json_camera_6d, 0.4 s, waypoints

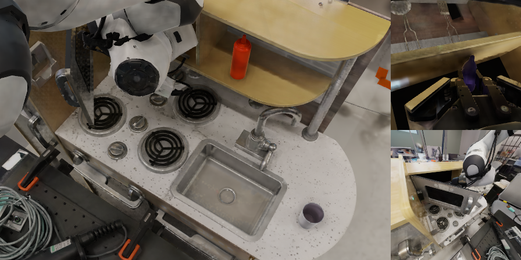R -81 -253 875, 1 -51 86, -92 -34 -19, 25. Camera 913, 0 -49 -87
{"arm": {"position": [-0.081, -0.253, 0.875], "rotation": [-0.385, 0.793, 0.473, -0.923, -0.337, -0.186], "gripper": 0.025}}

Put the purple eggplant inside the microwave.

{"arm": {"position": [-0.081, -0.251, 0.874], "rotation": [-0.383, 0.789, 0.481, -0.924, -0.337, -0.182], "gripper": 0.046}}
